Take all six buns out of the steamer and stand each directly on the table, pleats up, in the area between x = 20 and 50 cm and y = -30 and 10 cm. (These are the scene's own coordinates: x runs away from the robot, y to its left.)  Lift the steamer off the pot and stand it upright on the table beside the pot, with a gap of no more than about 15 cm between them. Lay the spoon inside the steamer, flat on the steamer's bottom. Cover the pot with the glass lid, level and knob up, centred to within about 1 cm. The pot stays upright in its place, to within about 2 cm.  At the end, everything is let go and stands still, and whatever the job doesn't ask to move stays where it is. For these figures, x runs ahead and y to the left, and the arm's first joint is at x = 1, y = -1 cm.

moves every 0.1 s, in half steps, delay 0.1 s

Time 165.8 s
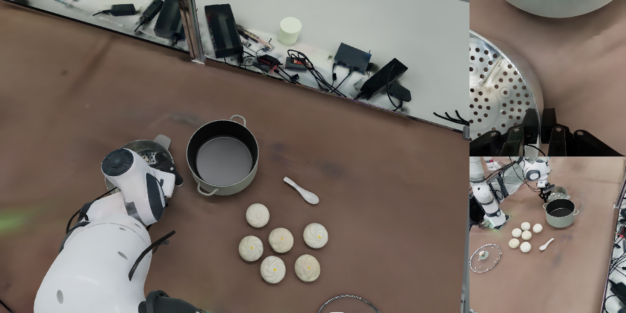C568 R431723303499600500564500423003e467575223

R502496504
R498496502
R498496502
hold
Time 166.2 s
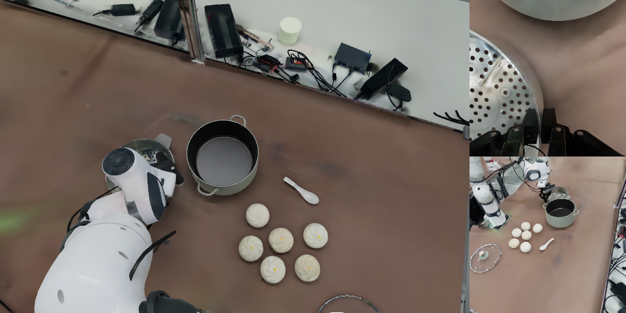C568 R432722303499600500564501423003e467575223

hold
hold
hold
hold
R500498498500498498536
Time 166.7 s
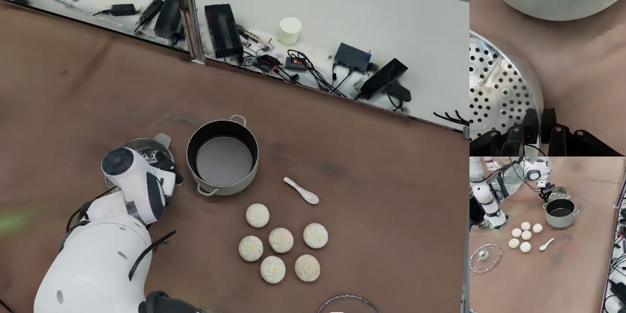C568 R431722304499600500564501423003e467575223

R500500498498498498536
R502500498498498498536
R505502492498500498527
R509506487496500498518
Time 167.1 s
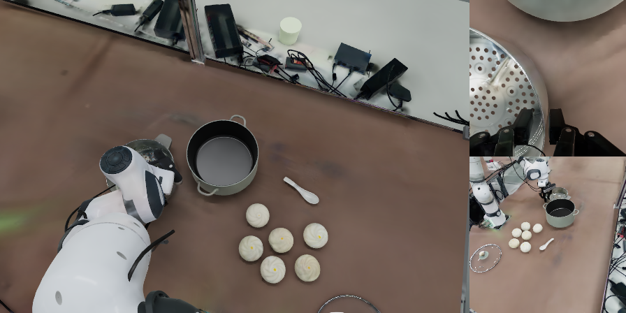C568 R430721305499600501564502423024e467575223

R509506487498500498510
R507506489
R505504492
R504504494
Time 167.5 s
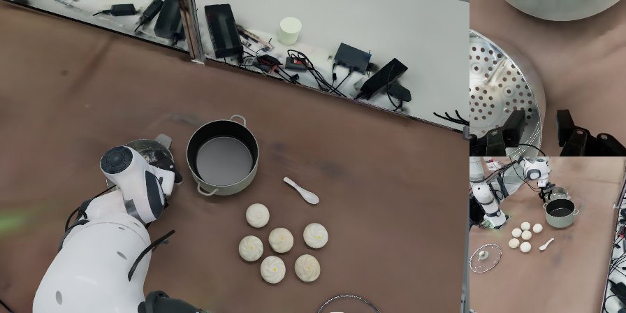C568 R431722304499600500564501423039e467575223

R504502496
hold
hold
hold
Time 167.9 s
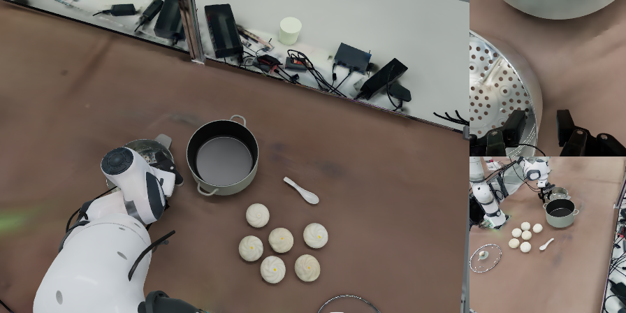C568 R431722303500600500564500423039e467575223

hold
R500464504
R500432504
R514390501500490500500
R528358496498482500500
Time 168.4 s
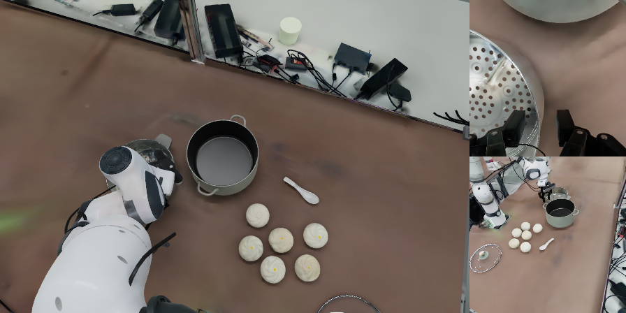C568 R432719304500600501565501424039e469573220

R556352497498468500500
R580360501500456500500
R594392502500454500500
R600424500498456500500
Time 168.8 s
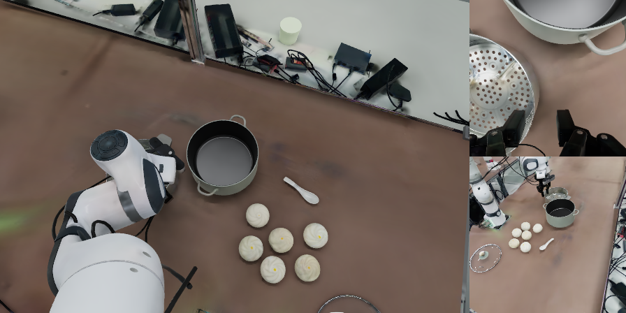C568 R439699304499600501576501435039e478569209

R597450496498460500500
R597468496498460498500
R597476496498462498500
R597478496498462498500
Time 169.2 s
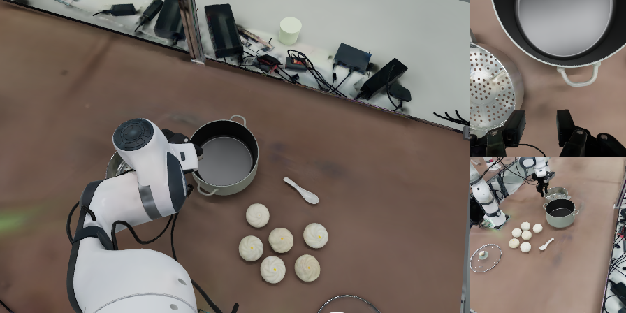C568 R453690304499600501588501452039e484567201

R599482496498462500500
R601486496498462500500
R603488496500462500500
R603494496500462500500
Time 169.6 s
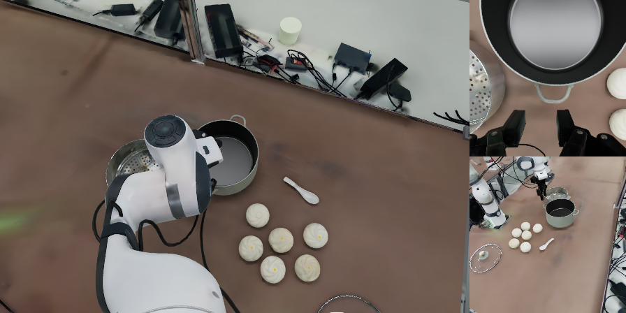C568 R468689305499600500595501469039e488567199

R601498496500462500500
R600500498500462500500
R600504500500462500500
R600508502500462500500
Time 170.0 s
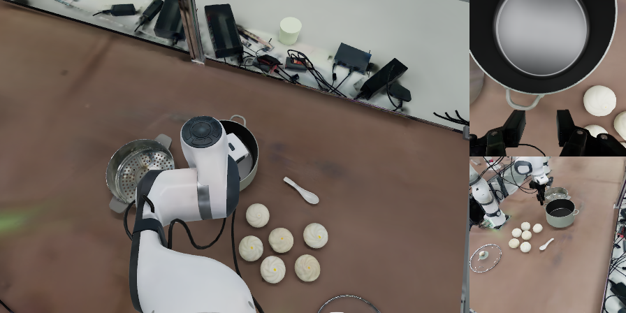C568 R483690304499600499599501488039e491567197

R600510504502462498500
R600516506502462498500
R601520510502462498500
R601524512502462498500
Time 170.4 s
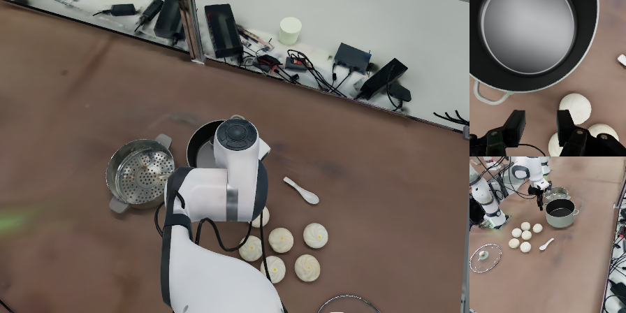C568 R497691303498600499600502507039e493567197

R605530517502462496500
R607534519500462496500
R607536521500462496500
R606538523500462496500
